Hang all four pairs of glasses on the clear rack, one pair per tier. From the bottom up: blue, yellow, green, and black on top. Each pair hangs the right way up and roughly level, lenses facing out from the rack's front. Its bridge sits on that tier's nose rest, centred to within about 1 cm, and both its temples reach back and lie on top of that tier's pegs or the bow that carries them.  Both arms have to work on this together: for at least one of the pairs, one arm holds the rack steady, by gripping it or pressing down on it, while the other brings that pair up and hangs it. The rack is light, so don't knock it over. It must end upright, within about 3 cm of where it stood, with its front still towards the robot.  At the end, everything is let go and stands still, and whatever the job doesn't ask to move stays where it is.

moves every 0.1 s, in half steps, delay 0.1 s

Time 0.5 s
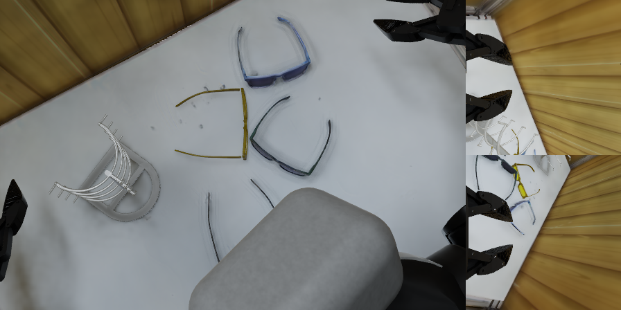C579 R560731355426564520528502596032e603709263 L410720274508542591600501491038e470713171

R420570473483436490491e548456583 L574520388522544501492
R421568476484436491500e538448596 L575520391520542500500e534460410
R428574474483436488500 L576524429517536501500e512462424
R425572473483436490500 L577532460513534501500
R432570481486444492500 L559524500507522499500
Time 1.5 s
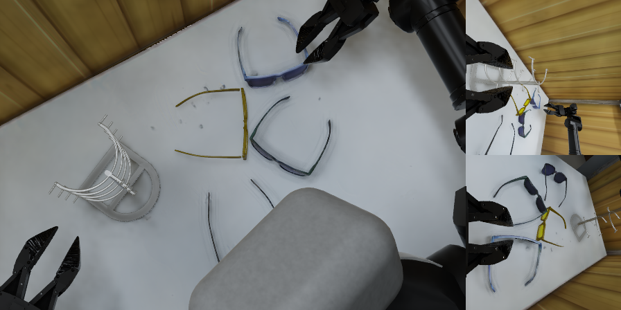C579 R535759347443569455457521588026e597695296 L432725259540526588590507457034e475705150

Le494492489
hold
hold
hold
R497522497 L511502514
R494542495500498500500 L523504526
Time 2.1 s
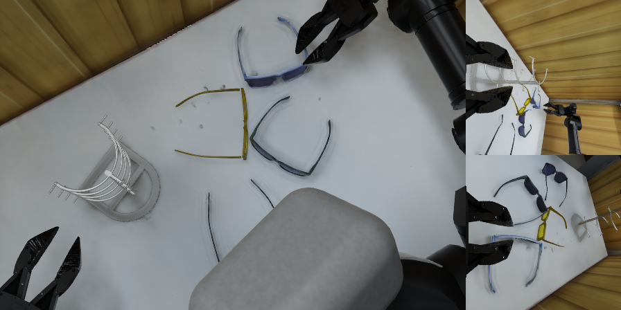C579 R534760347443569456457520588026e596695297 L432726260540526588590507457034e474704149

R493548490 L546508549e490492489
R493542492499498502500e484492517 L558510567e483492488
R494536495e488488517 L565518575
R502534496 L558520581
R501518498499500497474 L542514572e473512521
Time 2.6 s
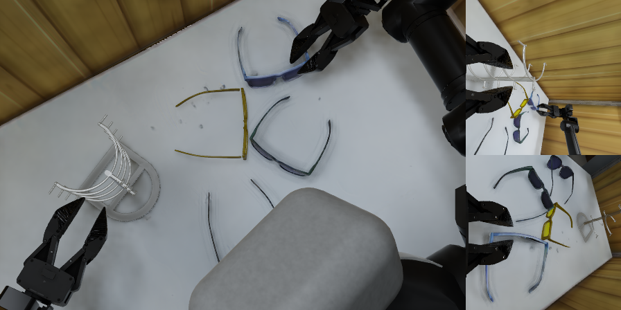C579 R533771346443569455455520587022e592694299 L445730278540526588590507457034e471705151

R498508499500500500474 L531510558e467506514
R497502501500498500482 L522512538
R498502499500500500494 L520510533
R499502497500500500494e509492504 L509506519500500500474
R501502498500500500495e511492505 L503502508500498500474e479494493
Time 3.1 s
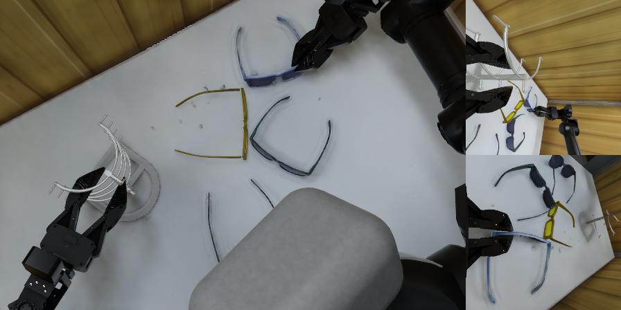C579 R532771345442568455455520587006e591694300 L450732286541526588590507456029e467707154

R506502501 L499500502500498500480e479490488
L503502497498502499493
hold
hold
hold
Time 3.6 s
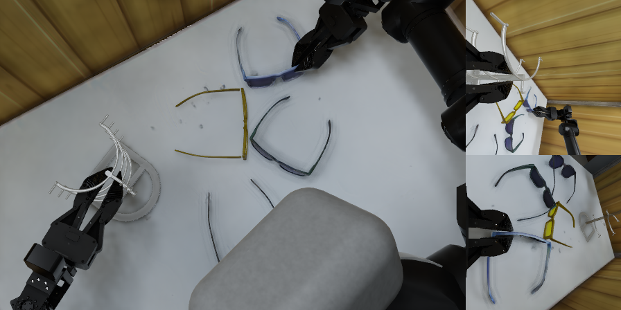C579 R533771346443569455455520587006e592693301 L450732286540526588590506457012e465706153

L498502499500500500505
hold
hold
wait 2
R500480500
R500460500
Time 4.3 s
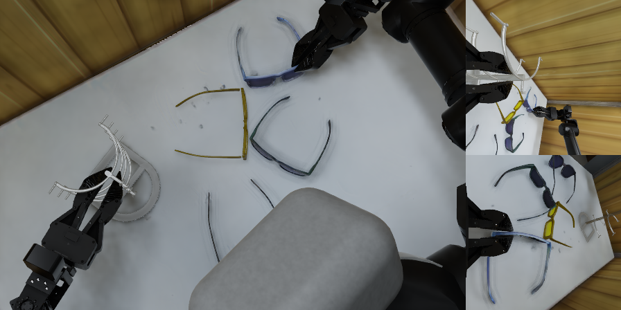C579 R533771345444569455456521587006e594692300 L449732286540526588590506457012e465706153

R492424488501494503495
R486402476503490503495
R468428433508474506495
R455464394511460509495e543492482
R447490369509452509495e529498484
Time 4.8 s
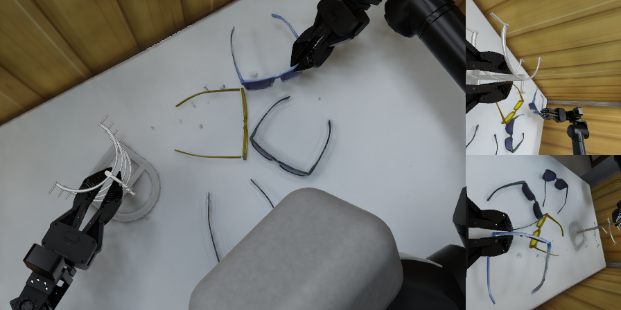C579 R527755334449569450443516580006e604692296 L449732286540526588590506457012e465706153

R452496371510452507495
R446496371511452509495
R446494371511454509495
R439494372509458509495
R436494375509460509495e476512500
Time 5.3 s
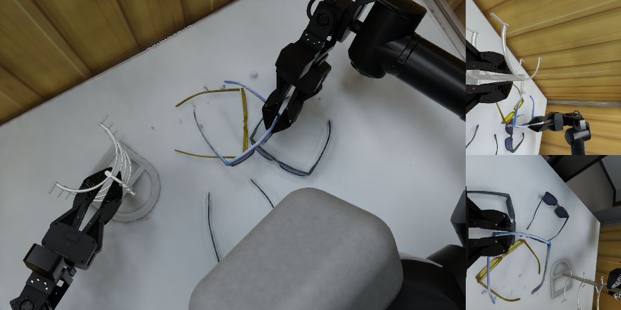C579 R515755303467573440415506553006e604694293 L449732286540526588590506457012e465706153

R424496381506470507495e463516503
R417496391505478504495
R404496396502486505495
R397498401500494504495
R398500430
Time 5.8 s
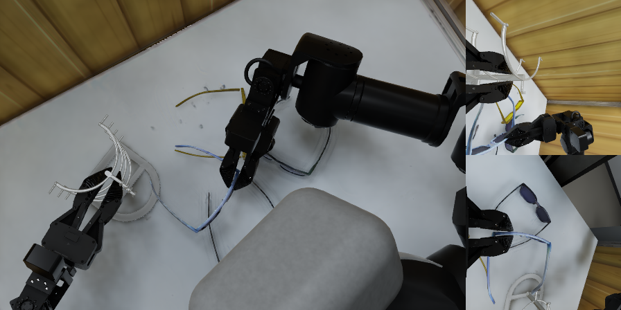C579 R494757277475574438408502540006e593700291 L449732286540526588590506457012e465706153

R400500453
R423500492
R448500509
R476498515
R489496504e492492512
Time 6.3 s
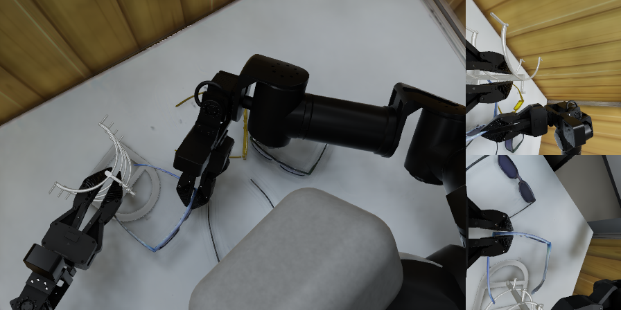C579 R479758273474574438408501539006e579704291 L449732286540526588590506457012e465706153

R496494498e498492510
R499496502
R499496502
R497494501
R497496501
R499496502
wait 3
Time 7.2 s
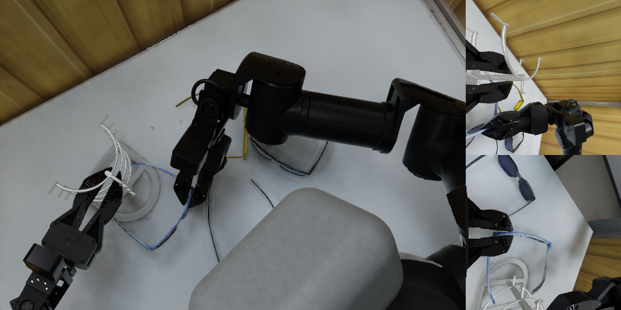C579 R478758273474574437408501539006e576702292 L449732286540526588590506457012e465706153

hold
R486502507
R473502516
R450504528501500498495
R437506538
R431502541503504499495
R435502543502508501495
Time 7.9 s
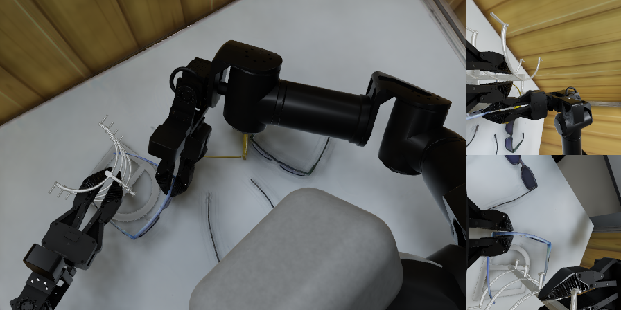C579 R466758280474574438408501540006e566700294 L449732286540526588590506457012e465706153

R442500537503510503495e454474519
R450500534503510503495e463474519
R467504525504506502495
R477508512504504502495
R489508504
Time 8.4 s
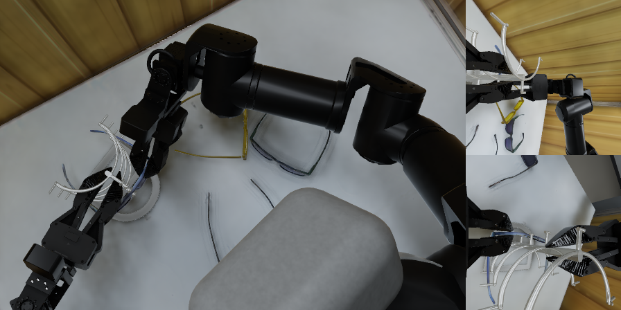C579 R455758287468575442411498546006e557696297 L449732286540526588590506457012e465706153

R497506501
hold
hold
hold
hold
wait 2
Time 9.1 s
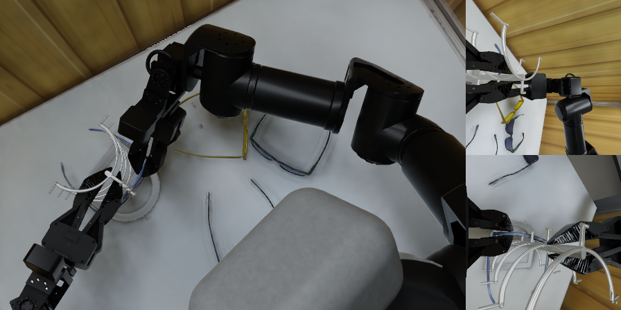C579 R455759288468575442411497546006e556696297 L449732286540526588590506457012e465706153

hold
R496508498499502502495
R496516500497502503495
R497520501497498501495
R496520505
R494516504499496502495
R494518504498494499495e472480509
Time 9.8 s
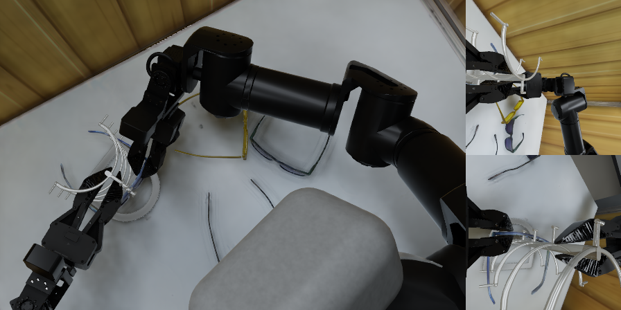C579 R454763288468574441410496544006e553695296 L449732286540526588590506457012e465706153

R498512504498496499514e482480512
R502504505503498499508
R504502502500500500505
hold
hold
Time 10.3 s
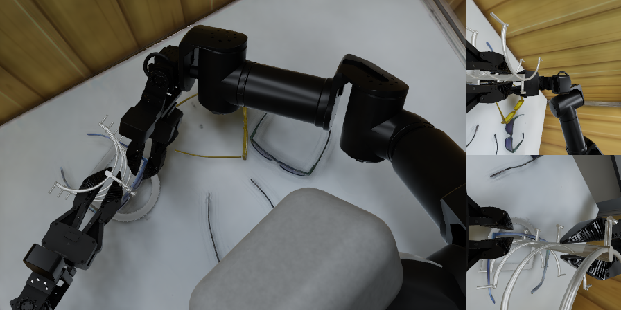C579 R454765288469574440410497543013e551693298 L449732286540526588590506457012e465706153

hold
hold
R507482514
R515466526
R527446552502504501500
R538434567502508501500
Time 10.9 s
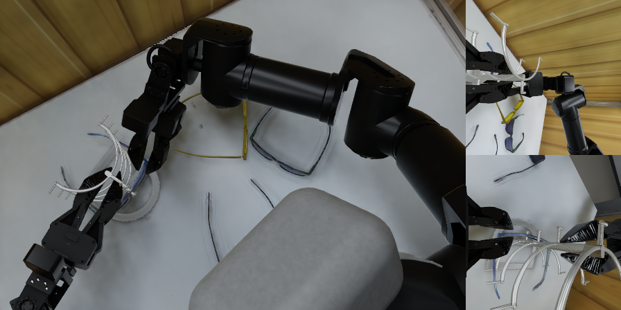C579 R458758294468573440410497544013e561693300 L449732286540526588590506457012e465706153

R563452585500532500513
R581476593497554501513
R602502590497566501510
R602506585497570503500
R604508581497572503500
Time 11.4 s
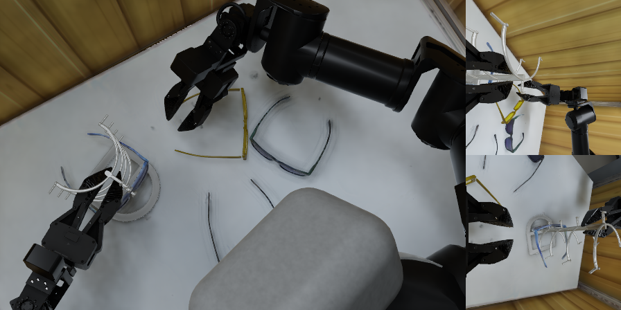C579 R476754316444572460440497580025e585694300 L449732286540526588590506457012e465706153

R607510585496572500500
R599518577496566500500e591514433
R592526574497562501500e568520427
R558536541497540501500
R529540518497516501500
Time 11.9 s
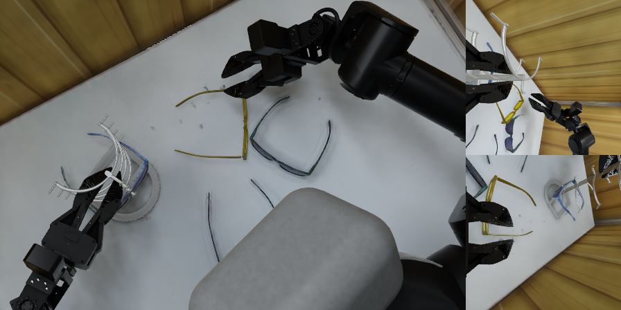C579 R499760335430571494491499600025e607697288 L449732286540526588590506457012e465706153

R505524504
R503510503
hold
hold
R491516500
R483534499501502498500
